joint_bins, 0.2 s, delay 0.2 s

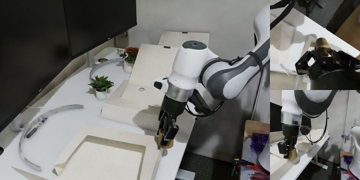R joints 24 -11 13 -137 1 141 8, 428 312 102, 20 12 -97, -48 88 1, 52. Camera 242 1088 745, 30 -81 -50, -94 -35 1

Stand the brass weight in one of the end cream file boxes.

130 145 132 148 114 122 156 97
